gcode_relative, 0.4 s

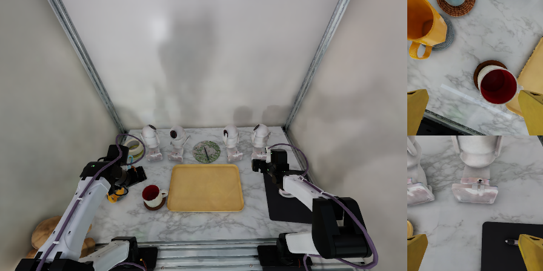R 379 -308 110, 75 -5 -66, -6 -100 0, 93. L 238 325 195, 35 14 -93, 45 -89 4, 92. Camera -116 -2 841, 69 1 -72, -1 -100 -2

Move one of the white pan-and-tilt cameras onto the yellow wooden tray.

T1 G91 G1 X17.9 Y-3.0 Z-24.0 A0.0 B-2.1 C-1.4 S93.0
T2 G91 G1 X9.3 Y9.2 Z15.1 A3.2 B-4.8 C-6.7 S92.7
